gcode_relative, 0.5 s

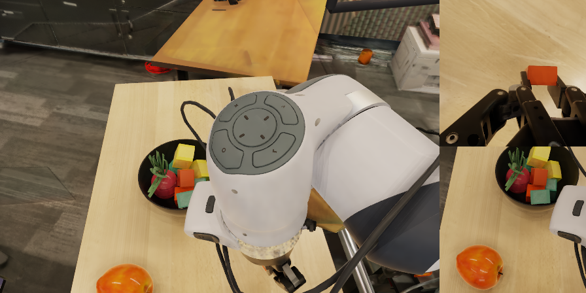R 499 150 56, -15 -11 -98, -46 89 -3, 28. Camera 594 339 552, -7 -66 -75, -99 10 0

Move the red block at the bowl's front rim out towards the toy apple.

G91 G1 X-1.8 Y6.0 Z-25.9 A-0.5 B1.3 C1.6 S0.1
